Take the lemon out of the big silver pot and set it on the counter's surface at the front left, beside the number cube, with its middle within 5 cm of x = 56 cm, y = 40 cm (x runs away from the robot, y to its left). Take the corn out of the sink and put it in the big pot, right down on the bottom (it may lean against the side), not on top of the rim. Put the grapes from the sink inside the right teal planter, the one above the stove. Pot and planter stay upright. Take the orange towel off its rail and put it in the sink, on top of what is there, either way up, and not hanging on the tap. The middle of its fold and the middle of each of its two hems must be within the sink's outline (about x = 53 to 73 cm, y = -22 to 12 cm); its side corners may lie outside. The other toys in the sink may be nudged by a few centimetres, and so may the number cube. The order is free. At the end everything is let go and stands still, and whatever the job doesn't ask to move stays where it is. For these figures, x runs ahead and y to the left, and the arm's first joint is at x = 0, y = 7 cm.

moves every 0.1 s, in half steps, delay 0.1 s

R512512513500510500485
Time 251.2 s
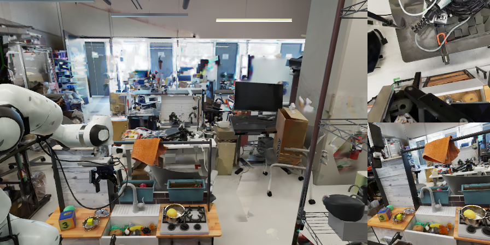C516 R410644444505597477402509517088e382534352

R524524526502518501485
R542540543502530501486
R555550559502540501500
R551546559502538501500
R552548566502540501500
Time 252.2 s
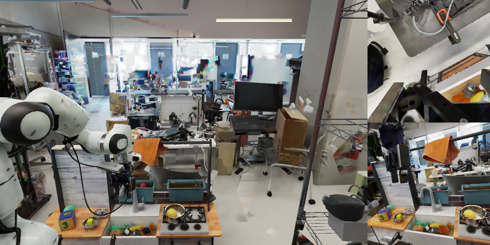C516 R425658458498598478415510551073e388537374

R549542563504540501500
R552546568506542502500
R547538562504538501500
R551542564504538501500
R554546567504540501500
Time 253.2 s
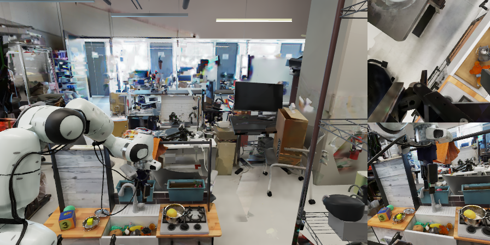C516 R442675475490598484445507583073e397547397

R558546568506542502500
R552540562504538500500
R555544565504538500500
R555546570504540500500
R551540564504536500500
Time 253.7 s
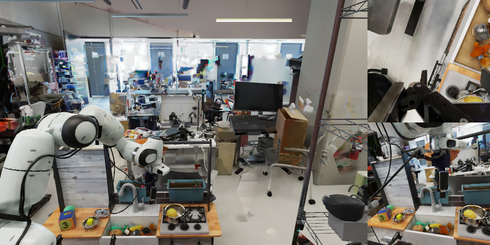C516 R450683484487598489465506593073e403555407

R556544568504538500500
R559548571506542500500
R553540564506538502500
R557544566506538502500
R562546570504540500500
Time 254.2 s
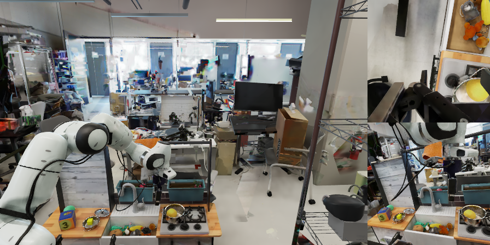C516 R459692493485599494486504599073e408565415

R554540563504536500500
R557544566504538500500
R557546570506540502500
R553540564506536502500
R557542566504538501500
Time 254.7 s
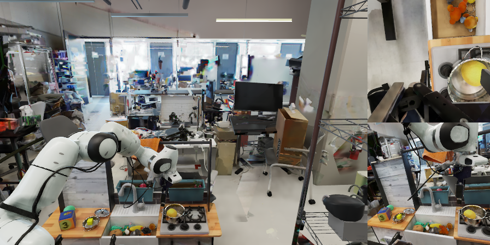C516 R468700502485599499508502600073e413577421

R556542563504538501500
R550538561504536501500
R538526548503526503500
R532520542503522503500
R529514536503520503500
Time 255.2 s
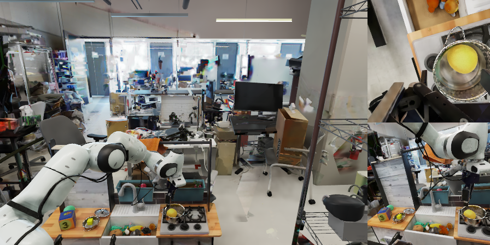C516 R475708510486599503526501597073e417588425

R525510535503520503500
R524510532501518503500
R522508527501516503500
R518508526501514503500
R517506523503514503500
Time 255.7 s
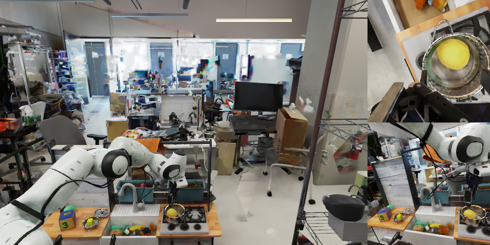C516 R479710514486599505534500594073e419595426

R517506523503514503500
R518506521503514503500
R515502518501510503500
R510498514501508503500
R506496513501506503500
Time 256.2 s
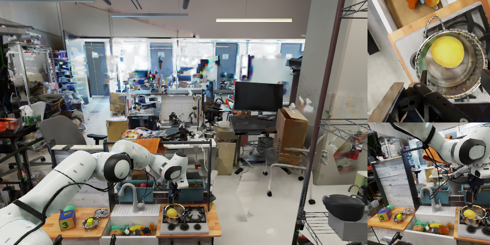C516 R481712516487599506538499592073e420599426

R505494510
R503492510
R504492508
R504494508
R502498505
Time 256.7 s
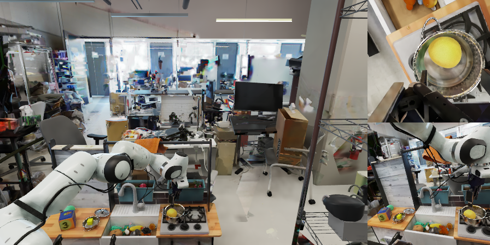C516 R481711517486599507540499592073e420600426

hold
hold
hold
hold
hold
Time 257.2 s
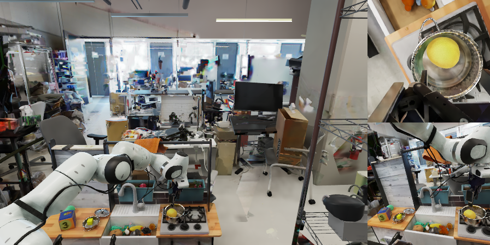C516 R481712517486599507540499591073e421601427

hold
R498516499501500503500
R496534500
R490562503505502504500
R489580507507502505500
R492570510508502503500
R495566513508500503500
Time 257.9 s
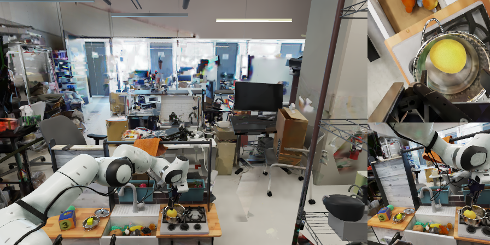C516 R479721516483598508543501590073e421605427

R496554518508500501500
R498540518508498501500
R498536518508498501500
R498530516507498498500
R498528516507498498500
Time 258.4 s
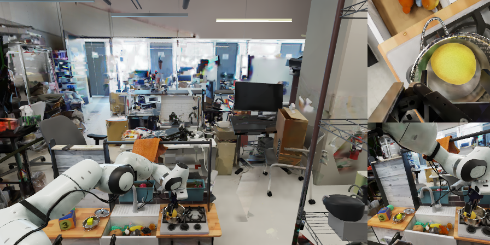C516 R478729517481598509543500590073e422612427

R501520515507498498500
R499518515507498498500
R499518515506498500500
R499520515
R500522513
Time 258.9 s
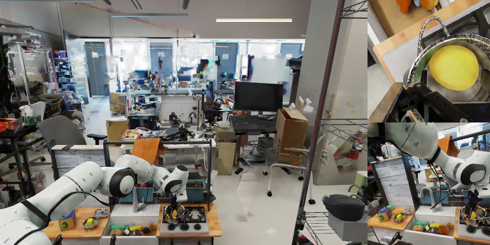C516 R478733518481598509543500590073e423616427

R500520513
R500514511
R500508511
R500502511504500500460
R500500511504500500460
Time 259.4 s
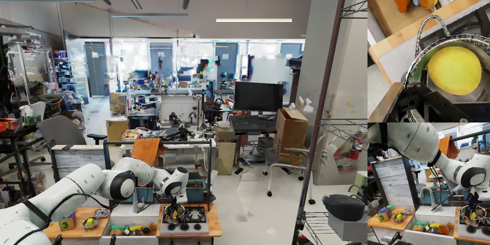C516 R478735518481598510543499590071e423618427

R499500508504500500460
R500502506503500499460
R500502504503498499460
R499502502501498498460
hold
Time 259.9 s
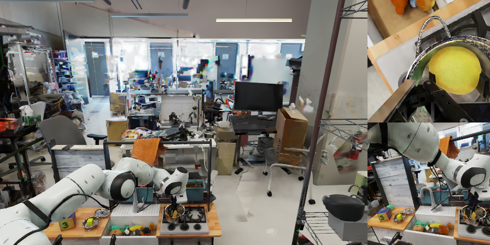C516 R478735519481598511543498590054e423619427

hold
hold
hold
hold
hold
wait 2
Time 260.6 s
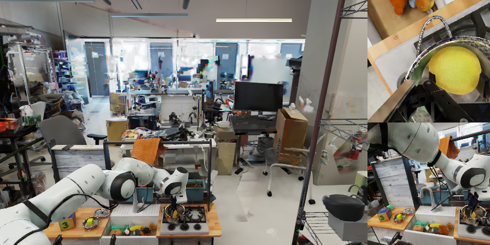C516 R477735519481598512543497590054e423619427

hold
hold
hold
hold
R504478495
R509454493
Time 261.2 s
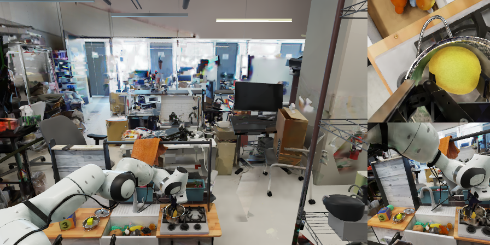C516 R478735519482598511542497591054e423617427

R515416488
R520382482
R519358473
R513348464
R471362453495496507490
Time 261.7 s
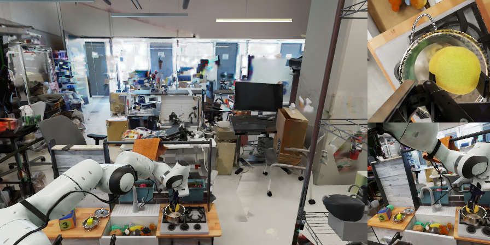C516 R483719520485598513542494590054e422607426

R429382444495492507490
R396424440495488507490
R379454442494488504490
R375474445497488503490
R404484454497490501490
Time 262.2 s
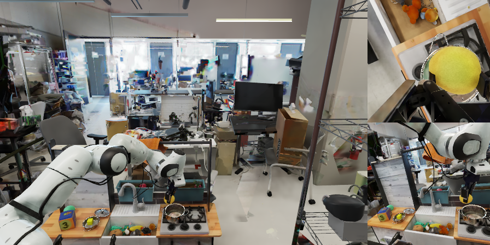C516 R470706515482598511536496593054e417588424

R410484454499490502490
R414482455499490502490
R407478457499490502490
R422476463499494502490
R417474465499492502490
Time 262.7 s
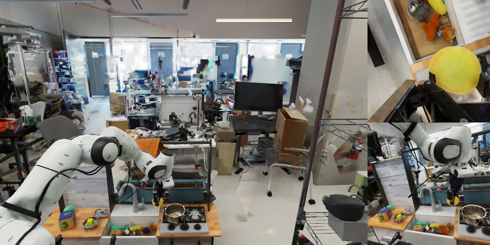C516 R454706511481598509530497596054e409578423

R415476464499492502490
R407476463501490503490
R424478468502492501490
R420478468500492500490
R417478469500492500490
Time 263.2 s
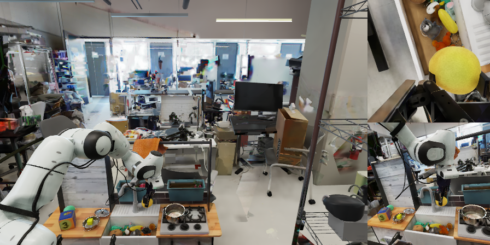C516 R439706508480598507523497597054e403571421

R409478470500490500490
R425480472500492500490
R422480473500492500490
R420480475500494500490
R413482476501492503490
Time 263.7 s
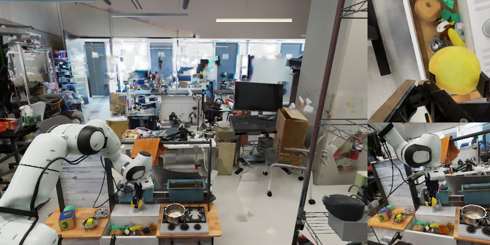C516 R424706506480598506516497599054e398567420

R429480478
R426482481500496500490
R423482482500496500490
R413484483500494500490
R427482484
